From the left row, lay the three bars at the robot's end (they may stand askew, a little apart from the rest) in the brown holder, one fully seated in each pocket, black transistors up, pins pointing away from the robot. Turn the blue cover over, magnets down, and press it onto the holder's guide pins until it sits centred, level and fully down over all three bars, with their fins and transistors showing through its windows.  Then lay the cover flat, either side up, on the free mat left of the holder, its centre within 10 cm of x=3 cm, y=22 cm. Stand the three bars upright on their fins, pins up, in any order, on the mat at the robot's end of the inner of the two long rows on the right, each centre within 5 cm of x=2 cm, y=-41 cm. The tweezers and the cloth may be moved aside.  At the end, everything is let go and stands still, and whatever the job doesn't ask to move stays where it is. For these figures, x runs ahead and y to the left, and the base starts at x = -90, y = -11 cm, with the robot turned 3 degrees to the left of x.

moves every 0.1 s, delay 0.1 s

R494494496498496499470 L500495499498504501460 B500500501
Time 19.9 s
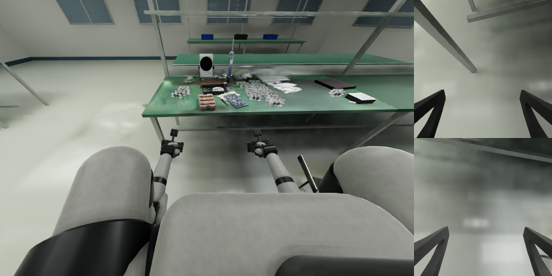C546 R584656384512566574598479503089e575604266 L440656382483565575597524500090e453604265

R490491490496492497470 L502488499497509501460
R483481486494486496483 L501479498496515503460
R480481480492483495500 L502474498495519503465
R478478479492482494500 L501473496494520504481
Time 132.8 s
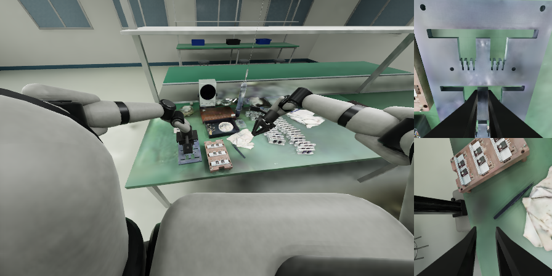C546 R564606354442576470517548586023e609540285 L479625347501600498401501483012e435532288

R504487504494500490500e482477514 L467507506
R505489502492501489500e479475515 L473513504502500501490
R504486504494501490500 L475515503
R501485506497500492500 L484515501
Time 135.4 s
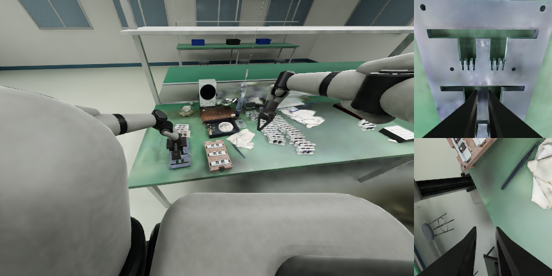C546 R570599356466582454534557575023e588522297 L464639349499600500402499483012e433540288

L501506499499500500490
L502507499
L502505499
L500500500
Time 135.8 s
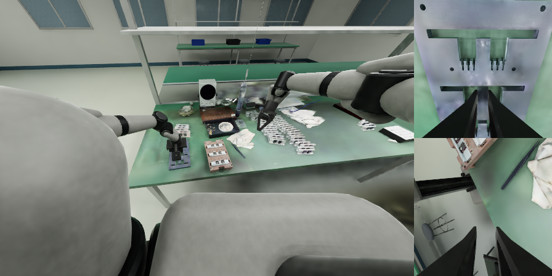C546 R570599356466582454534557575023e588522297 L464640349499600499402499482012e434541288

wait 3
L500500500500500500514
L500500500500500500509
L500500500500500500508
hold
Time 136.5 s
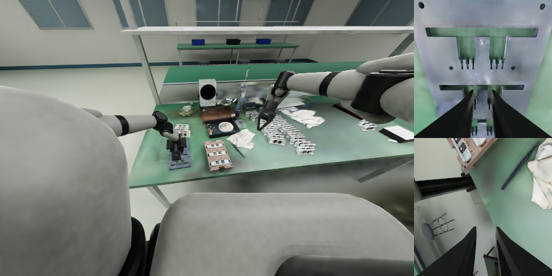C546 R570599356466582454534557575023e588522297 L464640349499600500402499482021e434540288

L501501498
hold
L501492499
L500483500
L505475501500494499500
L506473501499487500500
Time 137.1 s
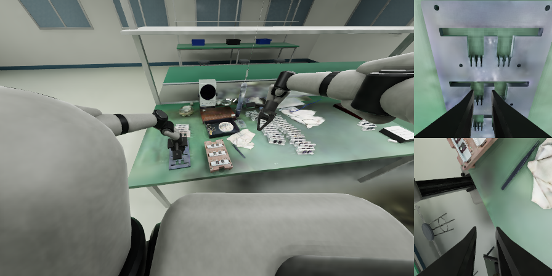C546 R570599356466582454534557575023e588522297 L466636350501600500402501480021e433538288

L509478500499482500500
L512481500499481500500
L512483499498481499500
L512483499498481499500
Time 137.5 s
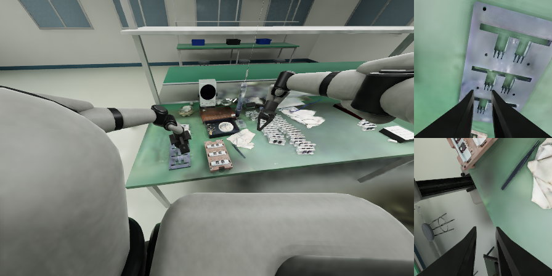C546 R570599356466582454534557575023e588522297 L471629351503600499409502459021e432534286

L512484499498481499500
L513486498498481499500
L514488499498481499500
L514490498498481499500
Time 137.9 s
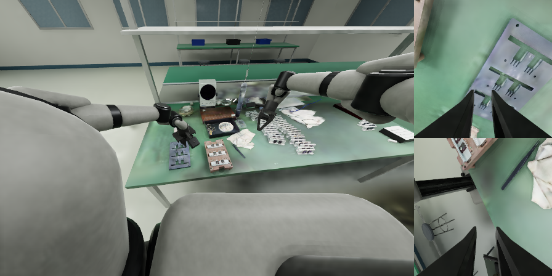C546 R570599356466582454534557575023e588522297 L478624352506600499424504436021e432532285

L516492498498481499500
L518494497498482499500
L519496498497482499500
L524497497497482498500
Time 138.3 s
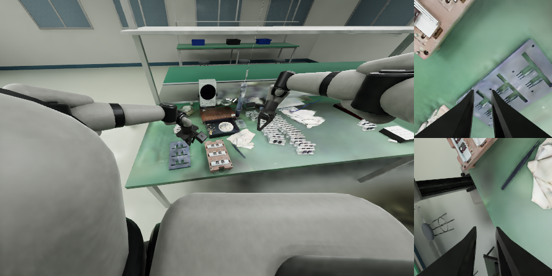C546 R570599356466582454534557575023e588522297 L483621352507600501445504417021e432531285

L525498498498482497500
L525499498498482497500
L525500499498482497500
L526500499498482497500
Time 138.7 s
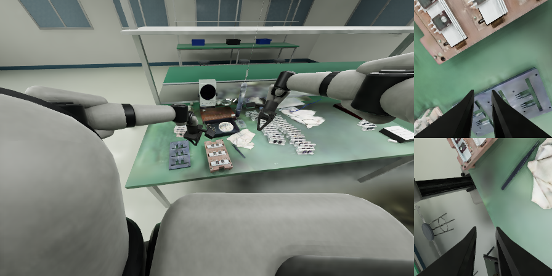C546 R570599356466582454534557575023e588522297 L490621353509600500469503405021e435533289

L527500499499482497500
L526501498498482497500
L526501498498483497500e512520510
L523501498498485498500e511520509
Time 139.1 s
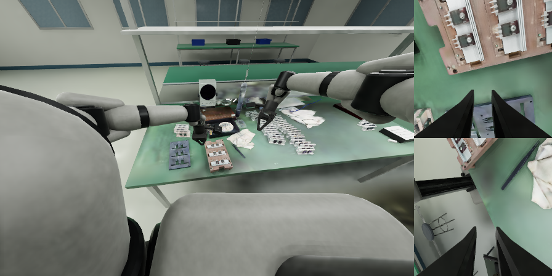C546 R570599356466582454534557575023e588522297 L500621354512599503499503400021e440539293

L518502496498490498500
L513505496498494498500
L509506498499495498500
L507507498499495499500
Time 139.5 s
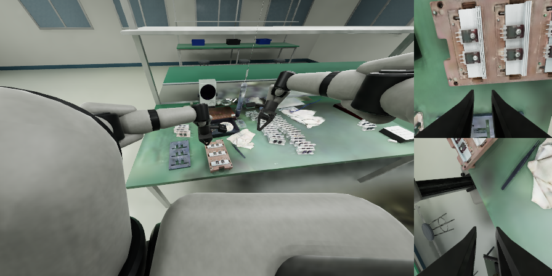C546 R570599356466582454534557575023e588522297 L505623354513599503509502400021e443544295

L505507498499496499500
L506506498499496499500
L506505498499496499500
L506506498498496499500
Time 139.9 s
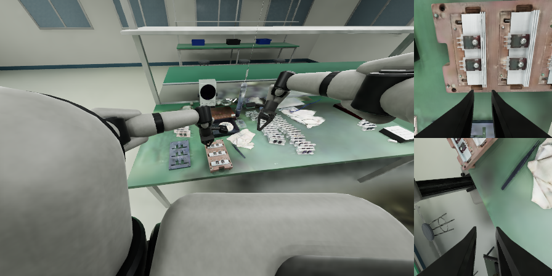C546 R570599356466582454534557575023e588522297 L507625354513599504515502401021e445548296

L504503498498498499500
L502501498
L502499498
L501499498
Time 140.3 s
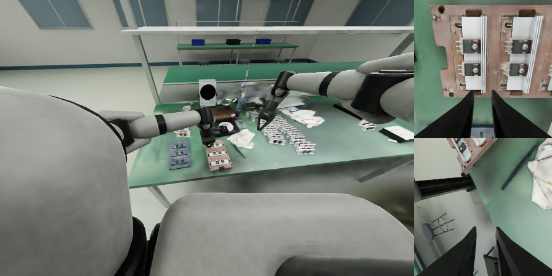C546 R570599356466582454534557575023e588522297 L508627354513599504518502402021e446549297

L501499498
L501499498
hold
hold
hold
